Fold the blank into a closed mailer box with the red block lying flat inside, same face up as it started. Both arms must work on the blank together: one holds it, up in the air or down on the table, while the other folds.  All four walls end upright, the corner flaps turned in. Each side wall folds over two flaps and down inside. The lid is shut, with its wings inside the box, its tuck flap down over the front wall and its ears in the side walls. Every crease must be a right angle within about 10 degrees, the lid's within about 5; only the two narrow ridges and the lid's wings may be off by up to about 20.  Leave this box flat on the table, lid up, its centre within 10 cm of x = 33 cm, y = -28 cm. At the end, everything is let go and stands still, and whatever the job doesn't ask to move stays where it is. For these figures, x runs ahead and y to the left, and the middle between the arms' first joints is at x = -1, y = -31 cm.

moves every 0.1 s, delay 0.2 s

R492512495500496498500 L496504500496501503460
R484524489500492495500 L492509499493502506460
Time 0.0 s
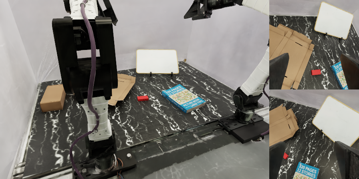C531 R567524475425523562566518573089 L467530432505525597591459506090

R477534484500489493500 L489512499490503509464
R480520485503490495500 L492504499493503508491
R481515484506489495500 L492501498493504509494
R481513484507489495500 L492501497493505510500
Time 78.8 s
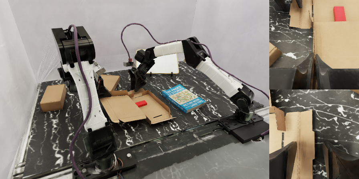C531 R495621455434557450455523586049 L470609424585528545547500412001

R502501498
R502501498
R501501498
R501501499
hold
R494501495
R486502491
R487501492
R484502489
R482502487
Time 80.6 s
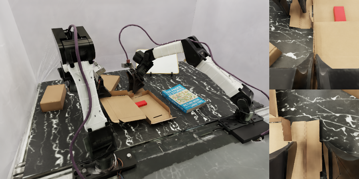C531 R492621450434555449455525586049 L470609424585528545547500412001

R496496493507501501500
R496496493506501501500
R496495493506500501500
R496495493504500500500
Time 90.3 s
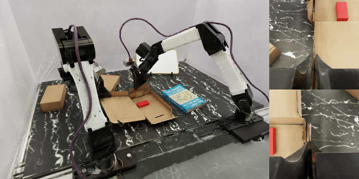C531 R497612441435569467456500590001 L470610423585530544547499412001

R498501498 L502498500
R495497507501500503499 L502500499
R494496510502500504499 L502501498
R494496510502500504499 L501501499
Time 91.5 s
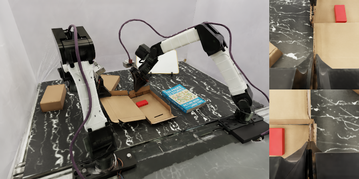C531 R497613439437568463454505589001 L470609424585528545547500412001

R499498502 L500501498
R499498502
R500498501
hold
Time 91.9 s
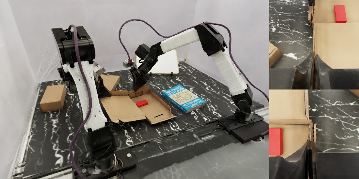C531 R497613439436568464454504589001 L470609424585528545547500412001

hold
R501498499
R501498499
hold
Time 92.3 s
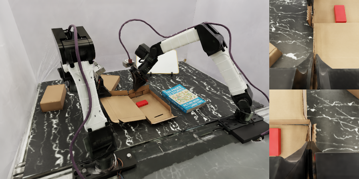C531 R497613440436568465454502589001 L470609424585528545547500412001

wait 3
R501499499499500501499
R500498500
R500498500498500503499
R500498500497500505499
R500498500497500506499
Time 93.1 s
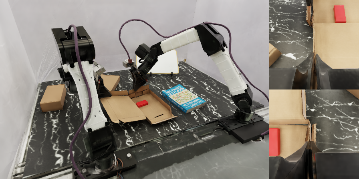C531 R497613440436568465454502589001 L470609423585528545547499412001

R501499500496500507499
R501498498495500506499
R502498496495500505499
R503497495494500504499
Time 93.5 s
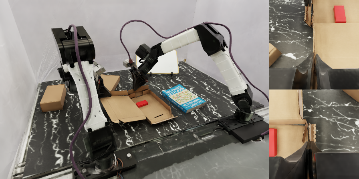C531 R496613441434566466454500589001 L470609423585528545547499412001

R503497494494500504499
R503497494494500503499
R502497496495500501499
R501497498497500501499
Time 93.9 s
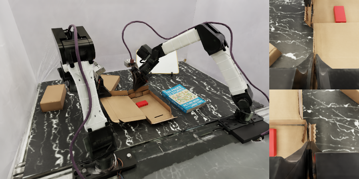C531 R496613441431564465454500589001 L470609423585528545547499412001

R500498499
hold
hold
hold
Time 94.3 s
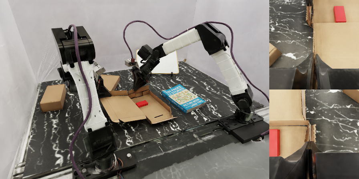C531 R497613440431562463454503589001 L470609423585528545547499412001

hold
R500499500 L501501501
L503500502
R500498500 L503500502
R500498500 L504500502
L504500502
L505500502
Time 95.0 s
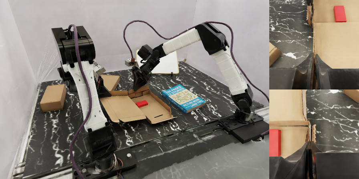C531 R497612440431561462454503589001 L470609423584528545547500412001

L505500502
L505500502
L505500502
L505500501
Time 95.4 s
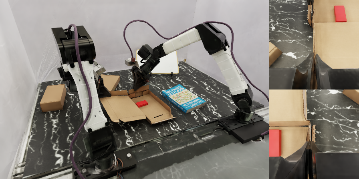C531 R497612440430561462454503589001 L470609423584529546548499412001

L505500501
L504500501
L503500500
L502500500
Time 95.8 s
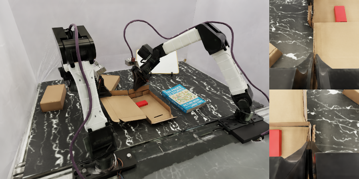C531 R497612440430561462454503589001 L471609424584529545547500412001

hold
hold
hold
R500501500501500499535
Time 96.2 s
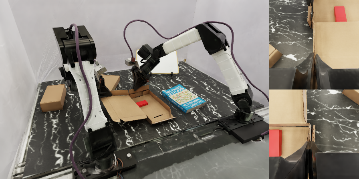C531 R497612440430561462454503589001 L471609424584529545547500412001

R500501500501500499535
R500501500501500499529
hold
hold
hold
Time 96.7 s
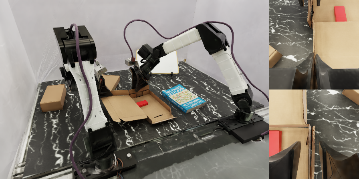C531 R497612440430561462454503589035 L471609424585529545547501412001

hold
R501505501502500496500
R500509500504500492500
R499513500505500490500
R498516500505500490500
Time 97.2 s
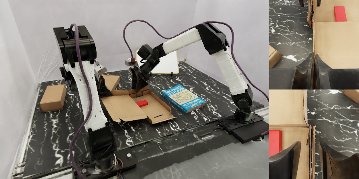C531 R497612440431562463454502589035 L471609424585529545547501412001

R500524500503500489500
R504532501502501488500
R504534501501501489500
R504532501500501490500
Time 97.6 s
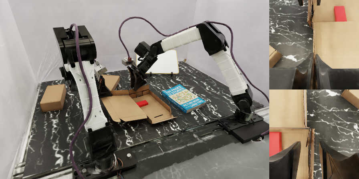C531 R495610439435568467454499589035 L471609424585529545547501412001

R503528501500500492500
R501525502500500495500
R502523501499500496500
R502521501499500496500
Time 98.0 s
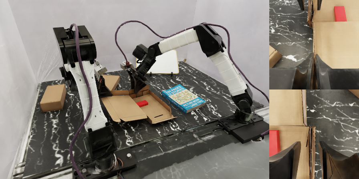C531 R495614439439572468454500589035 L471609424585529545547500412001

R502521500498500496500
R502521500498500496500
R502521500498500496500
R501518500498500497500
R500511501
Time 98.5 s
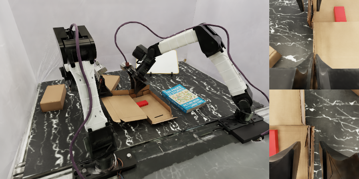C531 R496616439440573469454501589035 L472609424585529545547500412001

R499501501
R498495502
R498495502
R498495502
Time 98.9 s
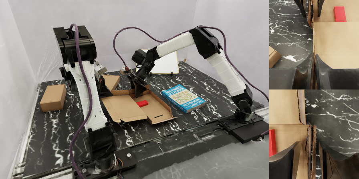C531 R496621439442575467454504589035 L472609424585529545547500412001

R499496501
R500498500
R500498500
R500498500
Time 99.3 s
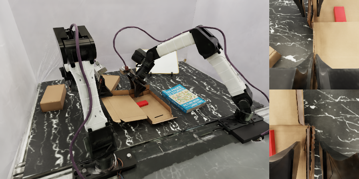C531 R496620439442574467454503589035 L472609424585528545547500412001

R500498500
hold
R500498500500500500484
R501497500500500500484
R501497500500500500474
R501497500500500500485
R500497500500500500491
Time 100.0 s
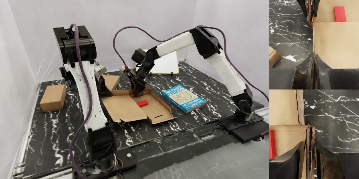C531 R496620439442574467454503589018 L472609424585528545547500412001

R501497500
R501497500
R501497500
R501497500
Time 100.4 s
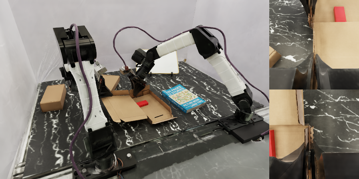C531 R496620439442574467454503589007 L472609424585528545547500412001

R501498500
R500498500
R500498500
R500498500
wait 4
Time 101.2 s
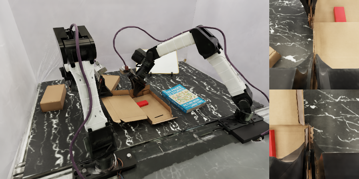C531 R496620439442575467454503589007 L472609424585528545547499412001

R500499500500500501523
R500499500500500501523
R500499500500500501519
hold
hold
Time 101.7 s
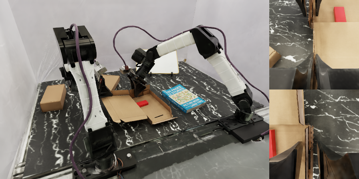C531 R496619439442575468454503589029 L472609424585528545547499412001

R500503499
R500503499
R502494500
R505485502499500502500
R508478502
R511472502
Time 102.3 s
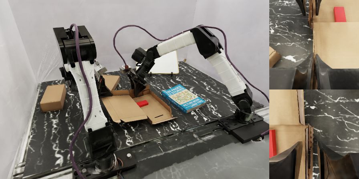C531 R496619439441574468454502589029 L472609424585528545547499412001

R515479500
R518489498
R518499492
R519506485498499497500
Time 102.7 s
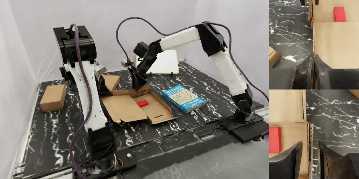C531 R497610440439572469454500589029 L472609424585528545547499412001

R517511483498499497500
R512511483
R506512487
R503514488
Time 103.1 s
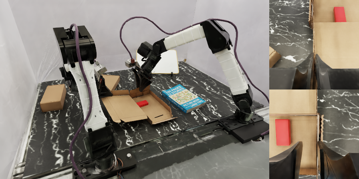C531 R503611437441574467454503589029 L472609424585528545547499412001

R500515490
R499516490
R498514493
R497513495
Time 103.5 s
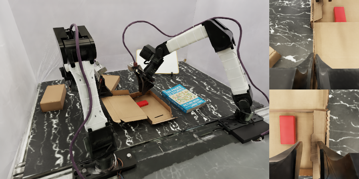C531 R506614434441573467454502589029 L472609424585528545547499412001

R497509496
R497507496
R498500496
R499493495
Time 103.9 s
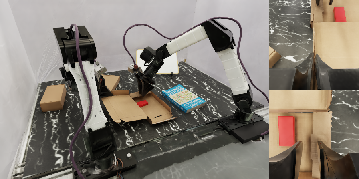C531 R506616434440573467453501588029 L472609424585528545547499412001

R498489497499501498510
R497485499499501498510
R492486506499501499518
R490490511499501499511
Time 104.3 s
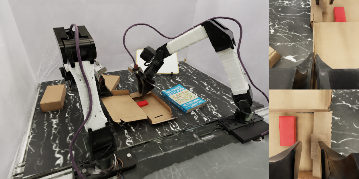C531 R506615434440573467453501588035 L472609424585528545547499412001

R491496513499501498508
R496506510498501497500
R499517507496500495500
R502523507496500494500
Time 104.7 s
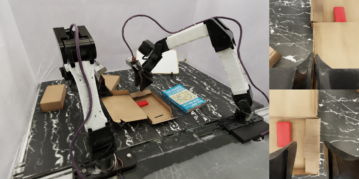C531 R501607436437571469453497588049 L472609424585528545547499412001

R500522509496500495500
R498518510497500496500
R498517509497500496500
R498518508497500497500
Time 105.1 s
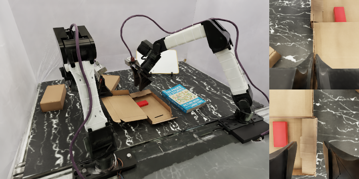C531 R501608438438572469454499589049 L472609424585528545547499412001

R500519505497500496500
R501519503497500496500
R501517502497499497500
R501516502497499497500
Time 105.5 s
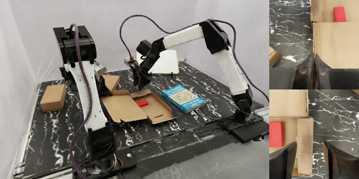C531 R500609440438572469454499589049 L472609424585528545547499412001

R501516502497499497500
R501516502497500497500
R501515502498500497500
R502510500
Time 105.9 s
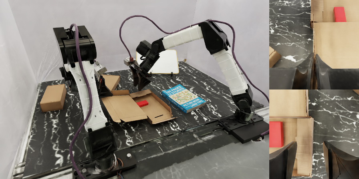C531 R500610440439572468454500589049 L472609424585528545547499412001

R501503500
R499498500
R499497501
R499497500
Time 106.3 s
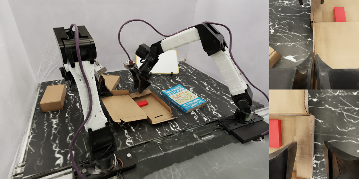C531 R501614441441573467454503589049 L472609424585528545547499412001

R499498500
hold
R499498500
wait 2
R502504501
R503509502
R503513502
R503517502
R504519500
R504520499
